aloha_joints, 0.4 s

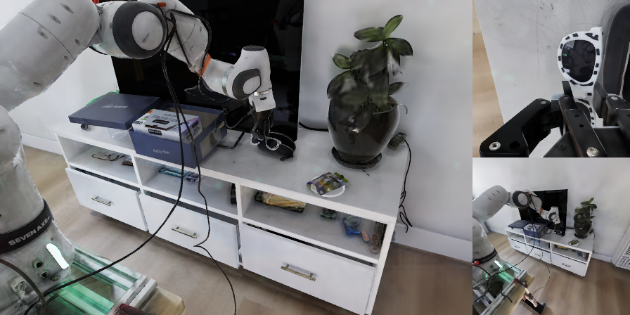R joints -10 60 -5 -74 6 142 78, 749 -179 114, 14 -1 -99, 99 -8 14, 25. Camera -187 -624 700, 72 44 -54, 48 -87 -7
[-0.180, 1.044, -0.082, -1.288, 0.113, 2.480, 1.362, 0.29]

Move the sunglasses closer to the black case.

[-0.195, 1.098, -0.050, -1.254, 0.131, 2.654, 1.345, 0.00]
